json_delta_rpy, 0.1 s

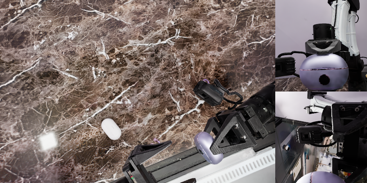R 62 -29 267, -20 96 21, 9 23 -97, 48. L 54 36 256, 14 -96 22, -97 -18 -17, 83. Camera 124 88 753, 17 -7 -98, -38 -93 0

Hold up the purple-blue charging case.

{"right": {"position": {"x": 0.7, "y": 0.4, "z": 0.0}, "grip": 0.46}}
